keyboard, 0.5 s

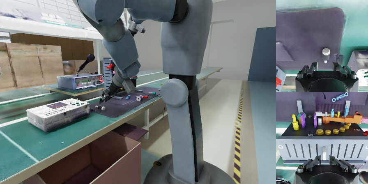R -118 -25 1198, -42 86 29, -56 0 -83, 22. L -204 258 807, -56 70 43, -60 2 -80, 40. Camera 309, 0 24 97, 100 0 0

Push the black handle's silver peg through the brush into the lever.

L> a5 f12 j1
